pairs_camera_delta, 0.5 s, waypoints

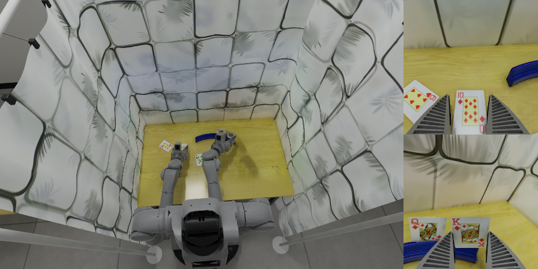R 194 13 1529, 48 -38 79, 88 21 -43, 59. L -139 87 1570, 3 -32 95, 100 1 -3, 67. Camera 1447, -3 -49 -87

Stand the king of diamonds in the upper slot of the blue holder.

R: position x=+1 y=+2 z=+9 rotation rx=+4.1 ry=-1.3 rz=+4.2 grip=-11 | L: rotation rx=+0.0 ry=+0.0 rz=+0.0 grip=-1
